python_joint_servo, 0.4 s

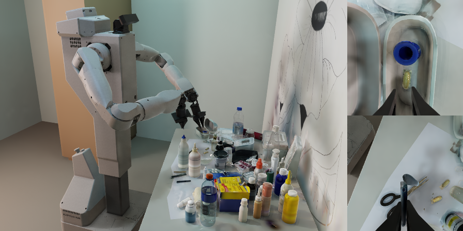R joints -56 -36 80 109 9 -30 67, 446 53 164, -3 34 -94, 80 57 18, 6. L joints 32 71 -67 -109 43 46 3, 486 334 61, 38 -9 -92, -73 -64 -24, 18. Camera 1026 -1645 886, -33 88 -34, 94 35 0
right.servo_j([-0.975, -0.634, 1.392, 1.901, 0.161, -0.528, 1.178])
right.gripper.move(0.006)
left.servo_j([0.566, 1.239, -1.168, -1.904, 0.746, 0.808, 0.057])
left.gripper.move(0.018)

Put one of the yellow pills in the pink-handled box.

right.servo_j([-0.973, -0.402, 1.425, 1.750, 0.208, -0.616, 1.137])
right.gripper.move(0.000)
left.servo_j([0.595, 1.436, -1.119, -1.966, 0.802, 0.641, 0.257])
left.gripper.move(0.028)
